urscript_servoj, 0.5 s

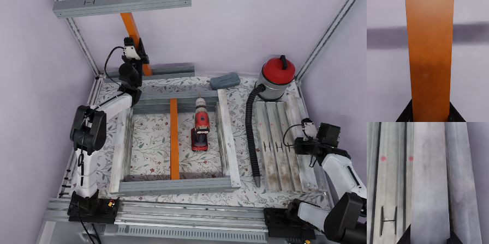R joints -16 72 38 -24 -5 -16, 300 -467 94, 55 -7 -83, 0 -100 9, 34. L joints -18 130 97 54 -20 4, 630 257 334, 94 5 34, 3 -100 6, 31. Camera -99 15 955, 49 3 -87, 5 -100 -1
servoj([-0.2765, 1.2490, 0.6716, -0.4186, -0.0838, -0.2770]) # right
rq_move(164) # right
servoj([-0.3073, 2.2730, 1.6915, 0.9402, -0.3450, 0.0673]) # left
rq_move(172) # left

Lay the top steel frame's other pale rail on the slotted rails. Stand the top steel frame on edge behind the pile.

servoj([-0.2732, 1.2640, 0.6213, -0.3372, -0.1267, -0.2864]) # right
rq_move(231) # right
servoj([-0.2917, 2.3315, 1.6722, 0.9677, -0.3600, 0.1091]) # left
rq_move(228) # left
